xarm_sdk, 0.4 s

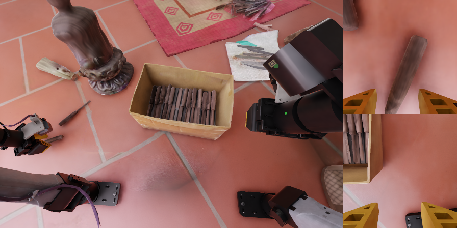R 194 -199 241, 29 -5 -96, -11 -99 2, 38. L 168 543 17, 17 -21 -96, -75 -66 1, 40. Camera 57 1 559, 42 6 -90, 6 -100 -4
right.set_servo_cartesian([194.0, -199.1, 240.7, 179.0, -16.9, -5.8])
right.set_gripper_position(349)
left.set_servo_cartesian([167.6, 542.8, 17.0, 179.3, -15.7, -48.6])
left.set_gripper_position(364)

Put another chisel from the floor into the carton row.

right.set_servo_cartesian([194.1, -199.0, 240.8, 179.0, -17.0, -5.8])
right.set_gripper_position(360)
left.set_servo_cartesian([167.6, 542.8, 17.0, 179.4, -15.8, -48.9])
left.set_gripper_position(0)
